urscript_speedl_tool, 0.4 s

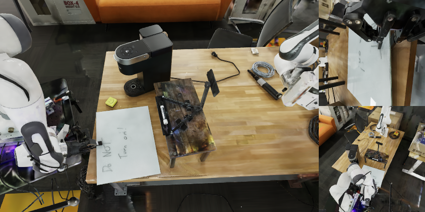R -313 929 368, 68 61 40, -62 77 -12, 24. Camera 952, 0 84 55, 100 0 0

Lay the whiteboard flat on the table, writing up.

speedl(in_tool([-0.004, 0.015, -0.019, -0.17, 0.00, 0.03]), a=5)
rq_move(184)
